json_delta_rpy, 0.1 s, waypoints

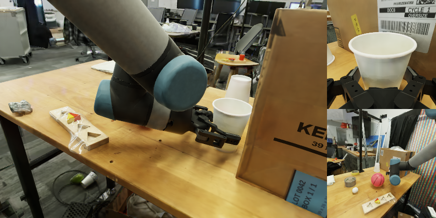R 576 -259 47, 62 -74 -26, -76 -64 0, 80. Camera 115 -371 312, 76 48 -44, 56 -83 6

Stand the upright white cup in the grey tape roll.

{"arm": {"position": {"x": 1.8, "y": -1.0, "z": 0.5}, "rotation": {"roll": -0.1, "pitch": 0.1, "yaw": 0.0}}}
